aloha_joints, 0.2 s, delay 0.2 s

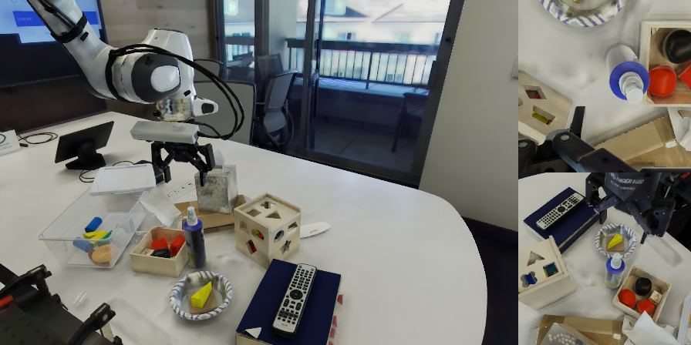R joints -20 13 16 -133 -7 146 -18, 521 -30 269, 0 0 -100, -31 95 0, 88. Camera -1 -543 642, 78 45 -44, 50 -87 -1
[-0.352, 0.232, 0.286, -2.321, -0.118, 2.548, -0.312, 1.00]

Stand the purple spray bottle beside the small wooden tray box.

[-0.364, 0.170, 0.296, -2.379, -0.093, 2.550, -0.333, 1.00]
